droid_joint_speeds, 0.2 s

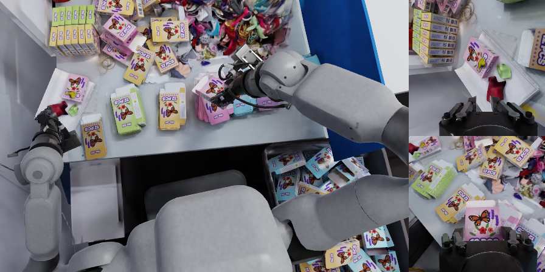R joints -78 -54 41 124 130 -30 -12, 397 -130 177, 23 39 -89, 63 -76 -17, 65. L joints 67 -47 -42 -127 53 26 74, 476 378 74, 70 12 -71, -70 -12 -71, 24. Camera 109 -29 1145, 17 -4 -98, -21 -98 0

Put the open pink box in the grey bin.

[0.50, 0.01, -0.54, 0.29, -0.14, 0.05, -0.22, 0.29, 0.01, 0.02, 0.01, 0.00, -0.01, 0.01, -0.01, 0.73]
